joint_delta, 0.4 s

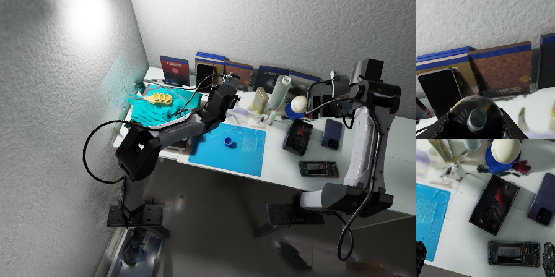R joints -14 78 99 -84 -7 -13, 279 -359 307, 46 1 -89, -1 -100 -2, 94. L joints -48 112 85 7 -34 3, 451 -47 233, 93 -21 -29, -28 -93 -23, 32. Camera -160 31 946, 47 -1 -88, -1 -100 0

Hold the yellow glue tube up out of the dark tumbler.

L512346411488500535496
